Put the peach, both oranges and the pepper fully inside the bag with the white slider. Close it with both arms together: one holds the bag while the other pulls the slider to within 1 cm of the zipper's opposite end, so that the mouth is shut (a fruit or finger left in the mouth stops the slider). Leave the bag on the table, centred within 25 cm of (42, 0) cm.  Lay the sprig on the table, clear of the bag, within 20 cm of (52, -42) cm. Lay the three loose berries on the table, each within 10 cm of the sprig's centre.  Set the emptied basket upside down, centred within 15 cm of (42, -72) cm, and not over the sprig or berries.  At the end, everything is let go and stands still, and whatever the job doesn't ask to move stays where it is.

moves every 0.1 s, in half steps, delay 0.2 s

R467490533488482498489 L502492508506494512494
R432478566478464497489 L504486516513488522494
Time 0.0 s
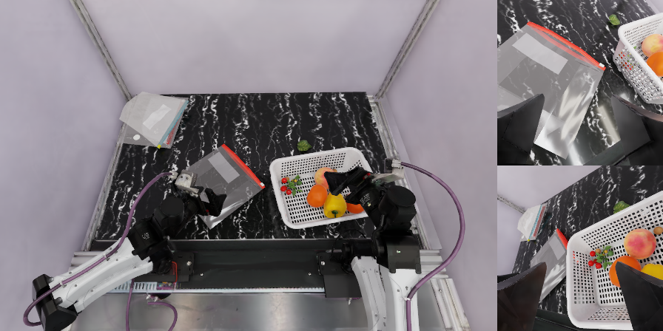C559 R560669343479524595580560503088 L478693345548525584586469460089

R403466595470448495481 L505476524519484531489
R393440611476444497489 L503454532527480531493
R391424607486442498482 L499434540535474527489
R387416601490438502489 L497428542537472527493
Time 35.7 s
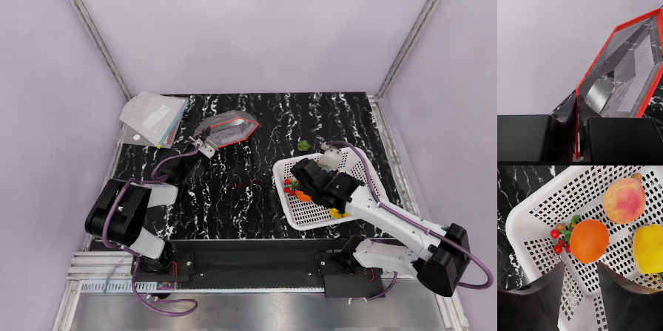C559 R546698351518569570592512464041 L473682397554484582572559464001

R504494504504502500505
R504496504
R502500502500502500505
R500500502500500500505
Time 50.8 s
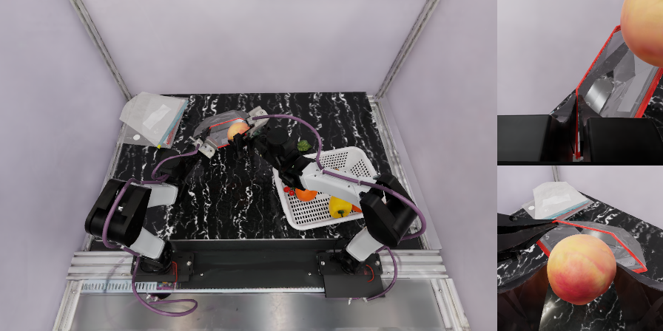C559 R490675385439510578579503561076 L473683397554484582572559464001

R443534542506508506500
R453518541510506510500
R465508543512506512500
R473504541512504512500
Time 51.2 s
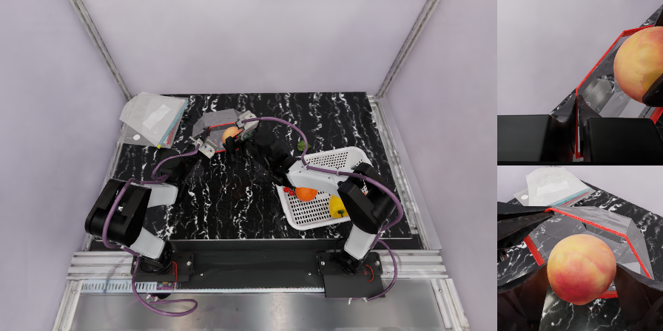C559 R484687389440516579580502560076 L473683397554484582572559464001

R477508539512504512500
R483500526510504510500 L500496500
R490496518508504508500 L500492500
R498488512506504506514 L500490500
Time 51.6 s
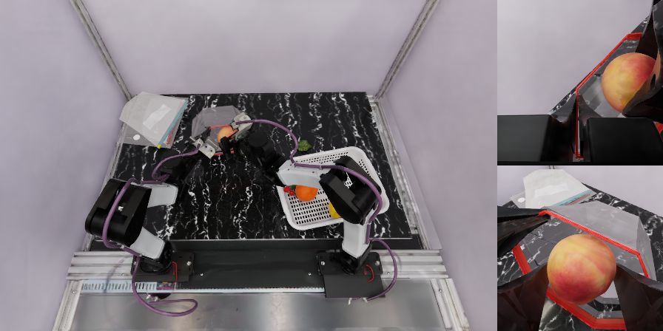C559 R478693394440512579580503560076 L473684397554486583572559463001

R500482510504504504512 L500488500
R500484508504504504510 L500488500
R506488512504506502500 L500488500
R508492512502506502500 L500488500
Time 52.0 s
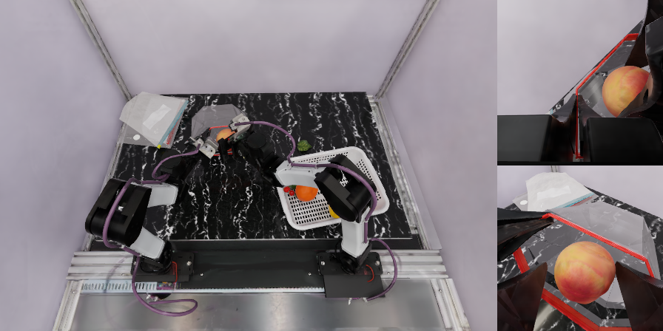C559 R477692394439510579579503561086 L473684397554486583572559463001

R508494510 L500490500
R506496510 L500492500
R520464485 L500494500
R533430463 L502494500
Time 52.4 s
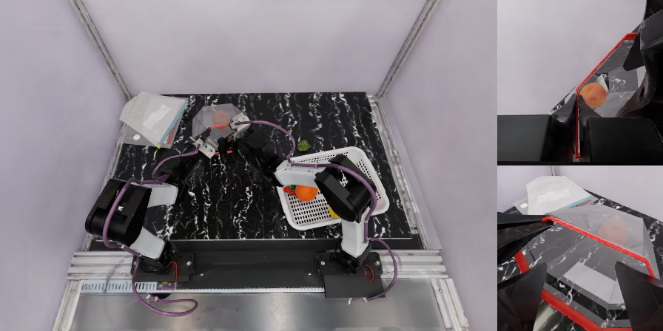C559 R477691395439509579579503561087 L473683397554485583572559464001

R562404440 L502496500
R588386420
R600424411490510502500 L500506502
R600476417478518503500 L500510502
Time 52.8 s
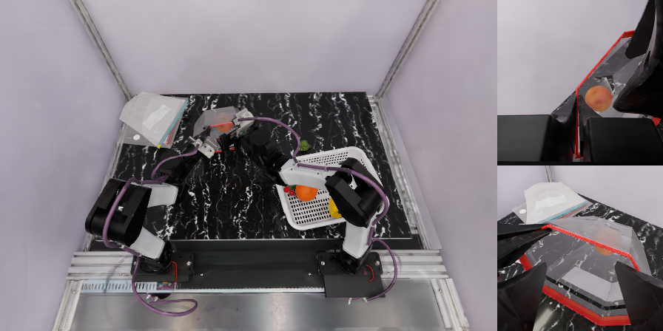C559 R483678391442506581582503558087 L474681396554482582573558464001

R594546425460532503500 L500510502
R588594430448540503500 L498510502
R586606432444548508500 L498510502
R588602428444550512500 L498510502
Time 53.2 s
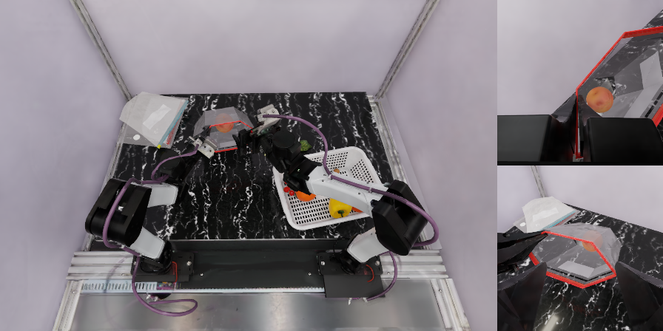C559 R499671383455509589589513544087 L474681396554482582573558464001

R592590429448554515500 L498506502
R598586429448556515500 L498504502
R600590427448558515500
R600596425446558513500
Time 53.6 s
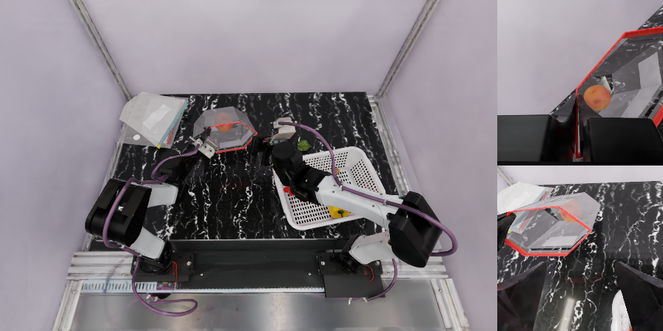C559 R510679376478527594595528515087 L474683396555484582572558463001

R604602423446558513500 L500496500
R606600421446558511500 L500494500
R606594419446558513500 L500494500
R608588419448558513500 L498494500
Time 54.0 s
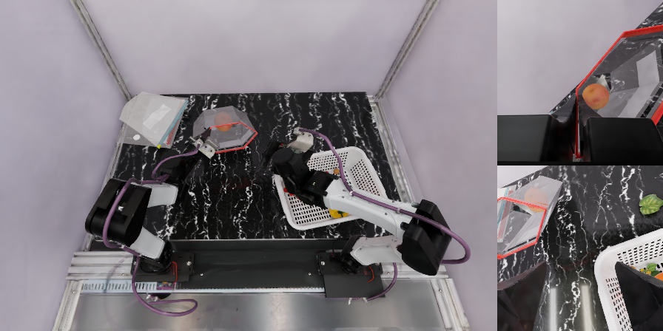C559 R522688369500546589591537481087 L473683396555485582572559463001

R608580421448558513500 L500494500
R610574421450560515500 L500494500
R606572419448558515500 L500494500
R600574413446556517500 L500496500
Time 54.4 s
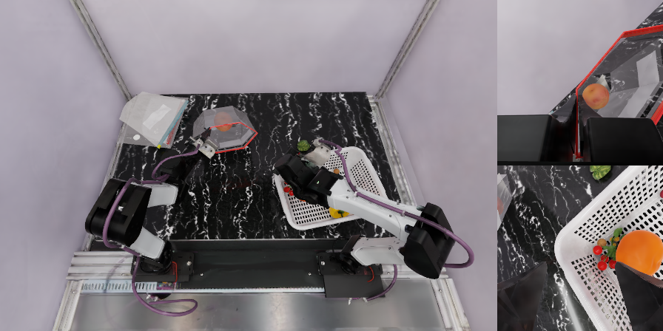C559 R536698363520564574578536449087 L473683397555485582572559463001

R570558424456538513500
R542546435468522507500
R518534443476506503500
R513528454480500501500
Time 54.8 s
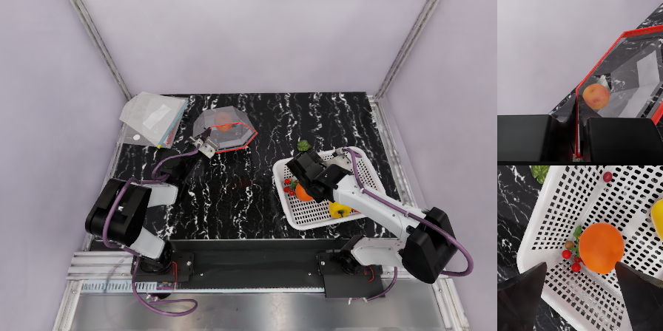C559 R547703359530576558559533427087 L473683397555485582572559463001

R511526456482498498500
R513526460484498496500
R513524464486498496500
R509518474490498496500
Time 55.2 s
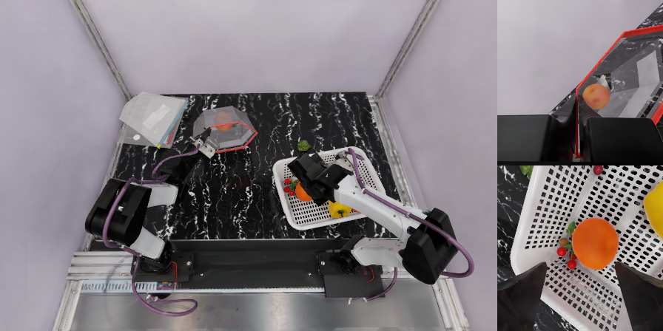C559 R547704356529578555558531424087 L474683397555485582572559463001

R504510486494498496500
R500502494
hold
hold
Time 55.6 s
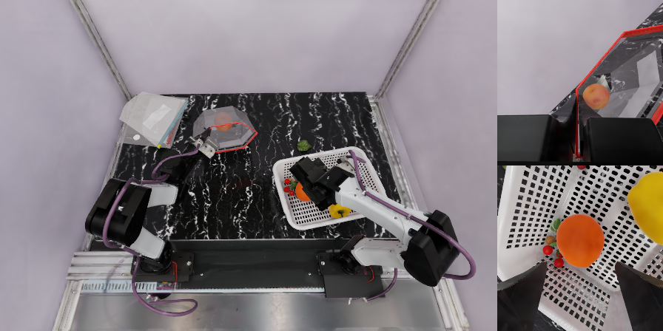C559 R549707353531580551558526423087 L474683397555485582572559463001

R498498504
R498498504
R498498504
R498498504
R500498504
R500498504
R500498504
R500498504
R500498504
R498526518496500494500
R497550530494500488500
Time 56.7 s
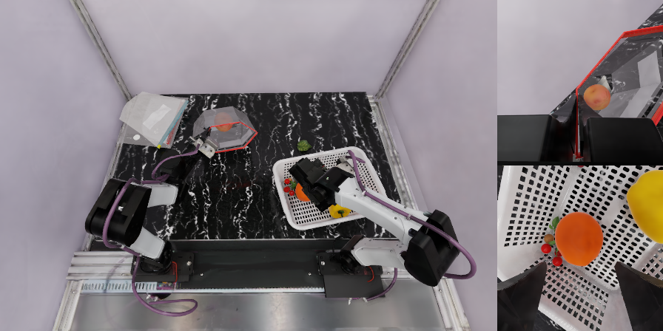C559 R549707352531581551559526423087 L473683397555484582572559463001

R495564536492502486500
R499560536496500490500
R505548534
R509540530
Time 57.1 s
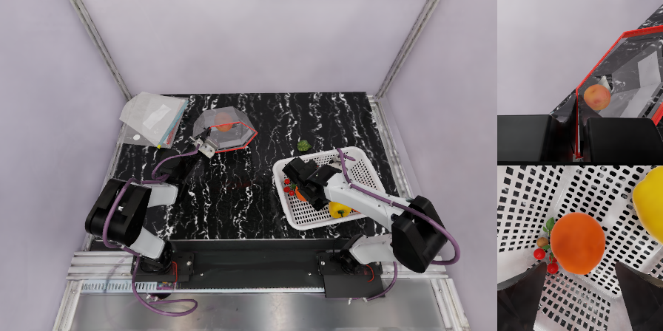C559 R547716355535582546560517422087 L473683397555484582572559463001

R509536524504500496500
R509532520
R506522516
R510518514
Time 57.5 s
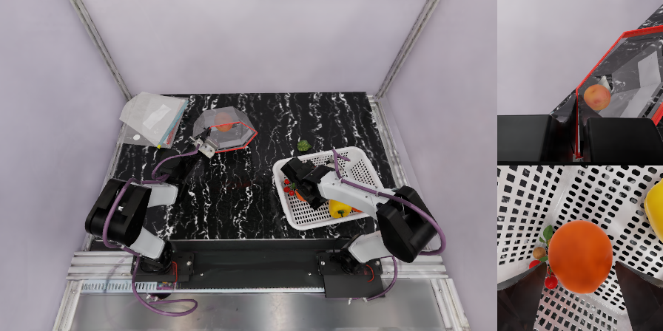C559 R547721358536581546560518422087 L473683397555484582572559463001

R512516512
R514520512
R514520508
R512510506
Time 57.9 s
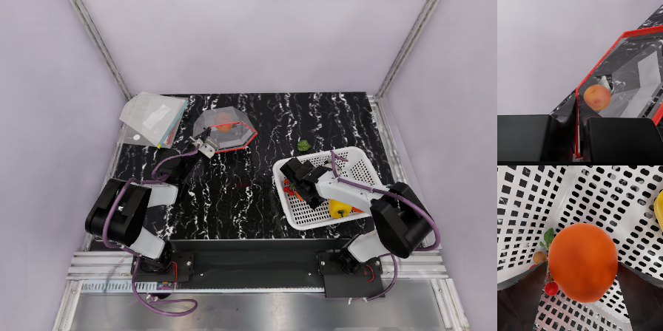C559 R547724360536581547560519422087 L473683397555484582572559463001

R512504498
R512502496
R512502496
R512502496498498496495
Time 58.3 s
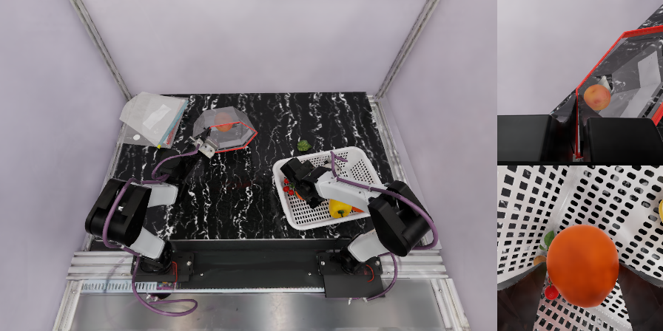C559 R547724361536581547559520422087 L473683397555484582572559463001

R512502496498498496495
R512502496498498496495
R514504496496498496490
R514504494496500496495
R512504494496500496490
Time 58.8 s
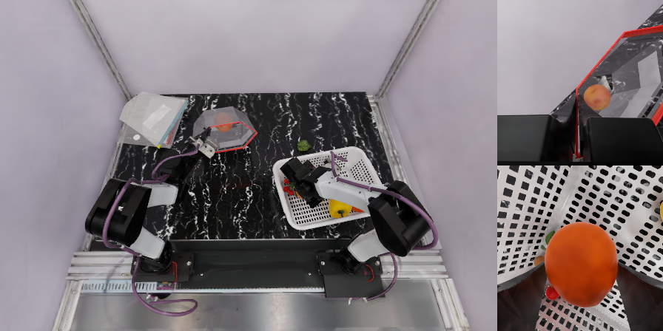C559 R547724361535580548560520422082 L473683397555484582572559463001

R506506490496500496490
R506506492496500498495
R504506492496500498490
R504506492498500498495
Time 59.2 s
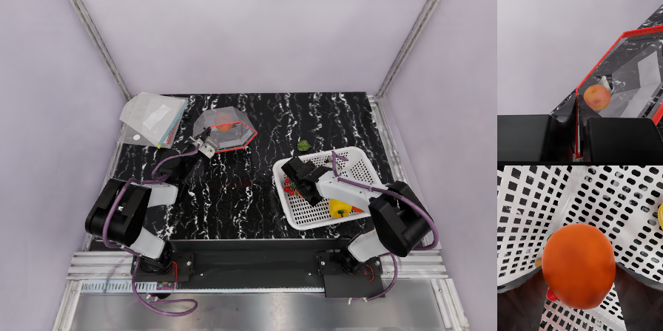C559 R548724362536580548560520422075 L473683397555484582572559463001

R504504492496500498495
R504504494496500498495
R502504494496500498505
R502504494
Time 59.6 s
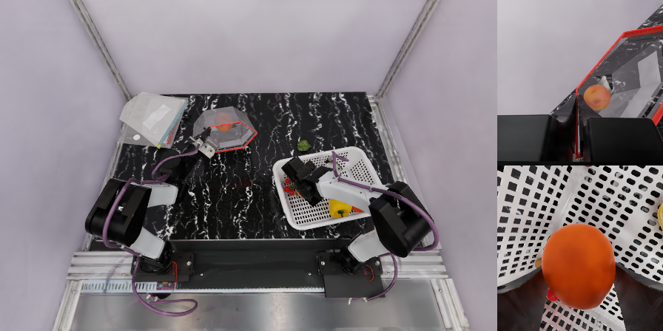C559 R548724361536580548560520422075 L473683397555484582572559463001

R502504494
R502504494
R502504494
R502504494
R502504494
R502504494
R502504494
R502504496
R502504496
R502504496
R502504496
R502502496
R502504496
R502504496
R502456488498496498500
R501410480498494496500
R497368478508482494500
R480332497528470499500
R451330527546460507500
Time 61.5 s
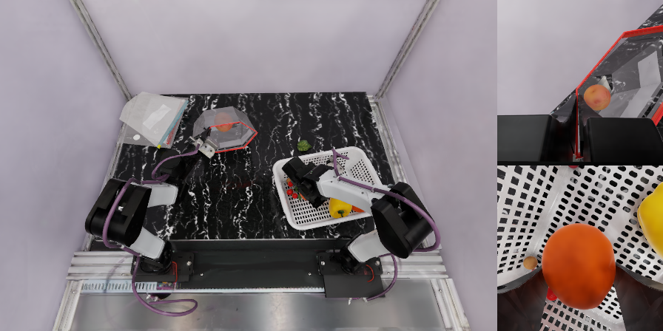C559 R552721356541581542561509422075 L473683397555484582572559463001

R441342544554456505500
R418370564558452502500
R396386579564446502500
R376392591568444508500
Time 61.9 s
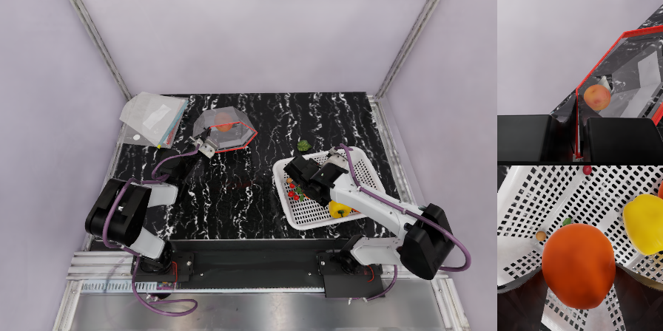C559 R548704352534576556579509440075 L473683397555484582572559463001

R365390602572444514500
R361392602573446518500
R361396600573446518500
R359394596571446518500
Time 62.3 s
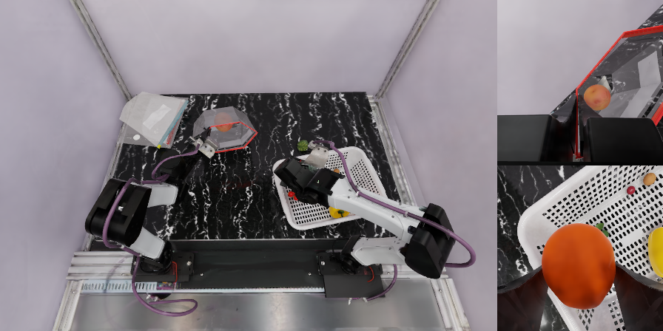C559 R536699357517564575594511469075 L473683397555484582572559463001

R355384594571444522500
R348374590571442524500
R344368584569438528500
R344364578569436528500
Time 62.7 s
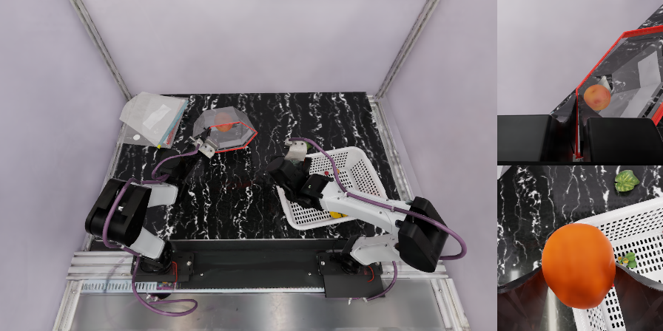C559 R525699365501552585600507494075 L473683397555484582572559463001

R346358572569434530500
R348352570569434530500
R350342568571432532500
R384338559563450536500
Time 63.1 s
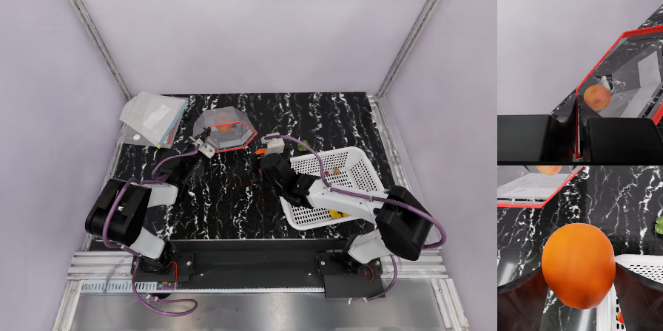C559 R509698372476542588597502526075 L473683397555484582572559463001

R411326548555468545500
R437322536549482549500
R451330531543490549500
R459338531539494547500
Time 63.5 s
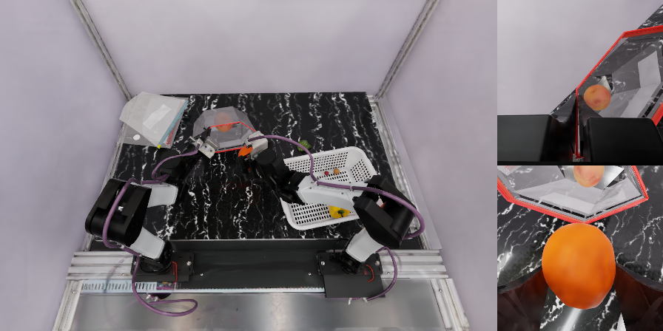C559 R498699376456535583588495548075 L473683397555484582572559463001

R463342529537496547500
R467350529535498545500
R475370523531500539500
R482398514527500533500
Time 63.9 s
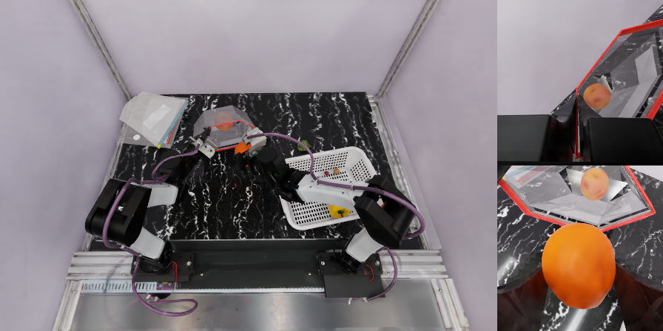C559 R495692378453527584587498550075 L473683397554484582572559464001

R486426510521500525500
R488452508514500518500
R492470506510500514500
R494480504506500510500
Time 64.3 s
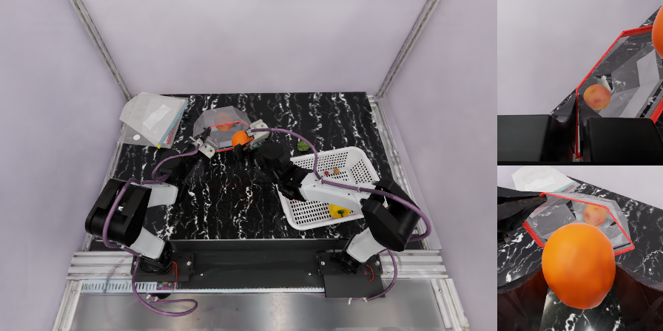C559 R493682380450515585587503550075 L473683397554484582572559464001

R496486502504500506500
R498498502
R498504500
R500506500
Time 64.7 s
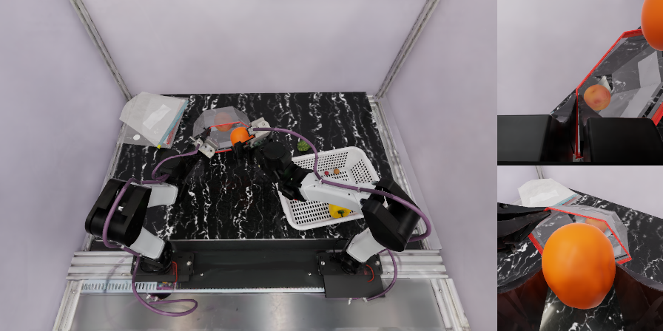C559 R492678380450510586586505550075 L473683397554484582572559464001

R500508500
R500508500
R500508500
R500508500
R500508500
R500508500
R500508500
R494524512500518498500
R487538524500536498500
R479552539502550498500
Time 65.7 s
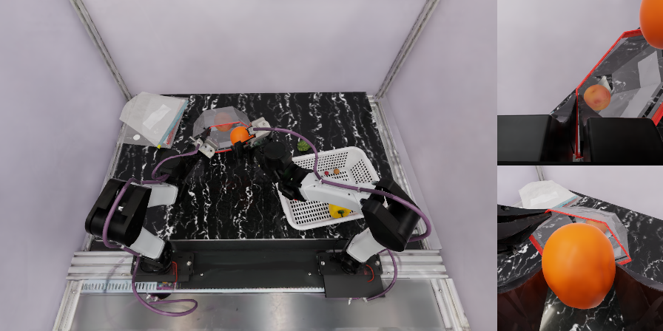C559 R492678381450510586587505550075 L473683397554484582572559464001

R475550545504556500500
R481534551506546506500
R486522558508536510500
R490524558506522508500
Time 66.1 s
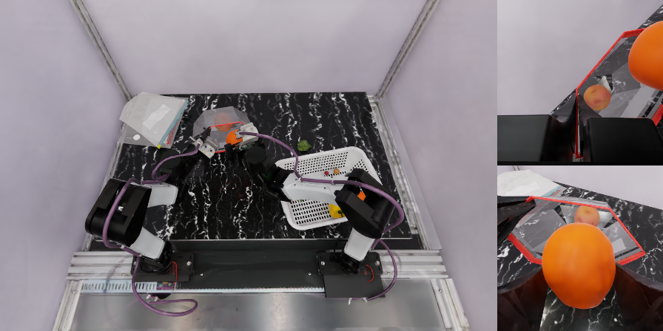C559 R487689385466513593594500535075 L473683397554484583572559464001

R490528558506516508500
R492532558504510506500
R494538556504508504500 L500496500
R501536542500506500500 L502494498
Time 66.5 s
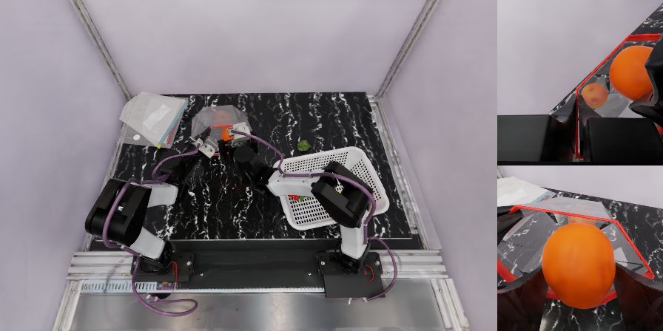C559 R482693394474509596597503526075 L473683397554485583572559463001

R511530530500506500500 L502494498
R519520522500508498514 L506490496502504496500
R521516519500508498514 L508488496504506496500
R523518519498508498512 L508490496502504496500
